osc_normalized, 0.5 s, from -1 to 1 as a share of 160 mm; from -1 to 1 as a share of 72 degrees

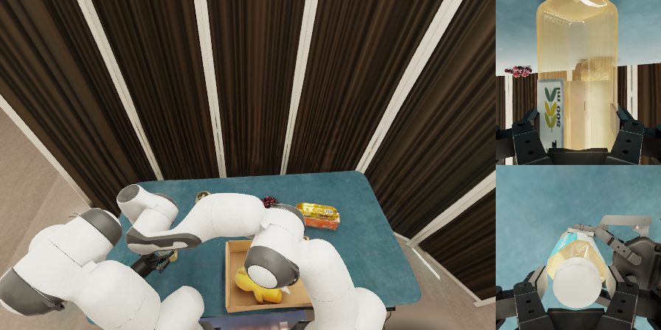R 325 380 194, 0 0 -100, -90 44 0, 56. L 328 380 99, 80 -54 -25, 56 83 0, 57. Camera -75 12 1107, 66 1 -75, 0 -100 -1

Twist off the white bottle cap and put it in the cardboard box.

[0.000, 0.001, 0.002, 0.000, 0.000, 0.000, 1.00, 0.000, 0.000, 0.000, 0.000, 0.000, 0.000, 0.61]
